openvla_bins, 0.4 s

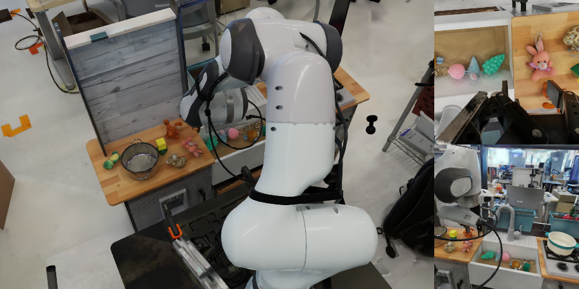R -39 -57 1346, -16 47 87, -91 26 -31, 54. Camera 1140, 0 -61 -79

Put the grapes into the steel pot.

161 122 175 121 136 188 161
